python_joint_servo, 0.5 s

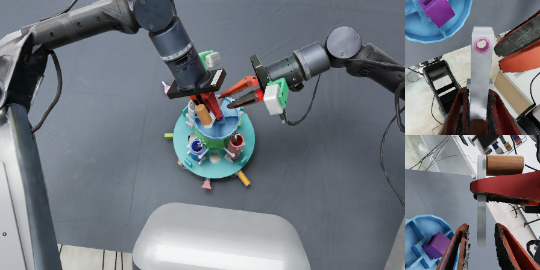R joints 39 152 -96 71 -62 -133, 428 -6 338, -45 86 -26, 49 47 73, 21. L joints -52 159 -93 -48 79 -56, 386 28 348, -47 -48 -74, 2 -85 53, 14. Camera 159 23 1027, 26 3 -96, 10 -99 0
right.servo_j([0.679, 2.651, -1.671, 1.241, -1.078, -2.325])
right.gripper.move(0.021)
left.servo_j([-0.915, 2.767, -1.618, -0.840, 1.375, -0.986])
left.gripper.move(0.014)

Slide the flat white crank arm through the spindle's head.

right.servo_j([0.684, 2.637, -1.687, 1.248, -1.099, -2.331])
right.gripper.move(0.022)
left.gripper.move(0.000)
